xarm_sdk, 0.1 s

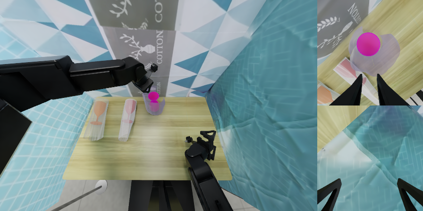R 297 -269 164, 50 -84 -20, 63 21 74, 99. L 545 92 279, 16 -16 -97, -69 -72 0, 25. Base. Camera 220 25 667, 50 0 -87, 0 -100 0
right.set_servo_cartesian([297.1, -268.6, 164.1, 104.7, 39.7, 40.3])
right.set_gripper_position(842)
left.set_servo_cartesian([545.1, 92.4, 278.8, 179.9, -13.2, -43.5])
left.set_gripper_position(214)
base.move(0.0, 0.0, 0.0)

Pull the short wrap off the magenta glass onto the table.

right.set_servo_cartesian([297.1, -268.6, 164.1, 104.7, 39.7, 40.4])
right.set_gripper_position(850)
left.set_servo_cartesian([532.7, 89.3, 271.5, 180.2, -11.3, -51.4])
left.set_gripper_position(210)
